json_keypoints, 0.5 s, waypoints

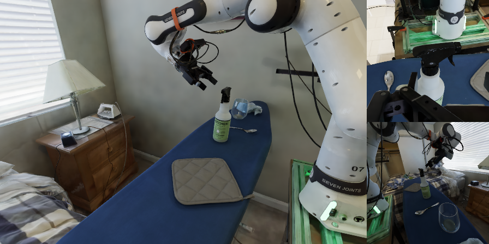R 444 -132 240, -83 10 -55, 15 99 -4, 87. Camera 181 589 429, 44 -80 -42, -88 -48 -1
{"arm": {"points": [543.8, -144.4, 305.9, 436.4, -185.2, 242.2, 452.1, -79.4, 237.8]}}

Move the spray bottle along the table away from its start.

{"done": true}
